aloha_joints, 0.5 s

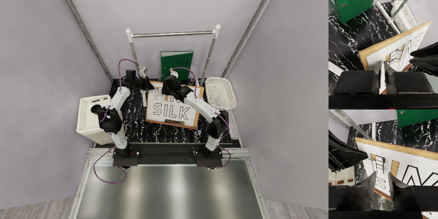R joints 42 102 100 -32 15 35, 392 12 278, 77 34 -54, 16 -92 -34, 29. L joints -11 103 92 -24 42 -7, 444 106 253, 48 -77 -43, -59 -64 48, 4. Camera -175 0 959, 51 2 -86, 0 -100 -2
[-0.185, 1.804, 1.607, -0.419, 0.725, -0.127, 0.04, 0.732, 1.779, 1.740, -0.562, 0.256, 0.605, 0.34]

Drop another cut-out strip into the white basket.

[-0.183, 1.792, 1.596, -0.432, 0.691, -0.118, 0.05, 0.731, 1.786, 1.743, -0.550, 0.265, 0.604, 0.34]
